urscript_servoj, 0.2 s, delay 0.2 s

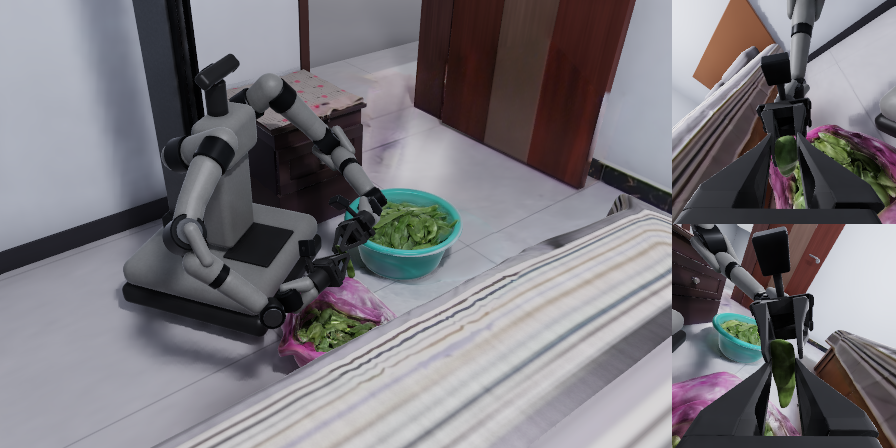R joints -25 64 -53 -87 35 -66 -35, 409 -160 346, 31 95 9, 83 -31 47, 27. L joints -35 23 -52 -85 10 -36 -51, 398 -155 368, -26 -95 -17, -74 31 -60, 30. Camera 827 -1398 1346, -27 78 -56, 94 33 0
servoj([-0.4298, 1.1220, -0.9323, -1.5179, 0.6184, -1.1489, -0.6084]) # right
rq_move(179) # right
servoj([-0.6176, 0.3963, -0.9097, -1.4902, 0.1779, -0.6267, -0.8843]) # left
rq_move(171) # left

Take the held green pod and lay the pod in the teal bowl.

servoj([-0.4287, 1.1183, -0.9295, -1.5123, 0.6234, -1.1522, -0.6172]) # right
rq_move(189) # right
rq_move(189) # left
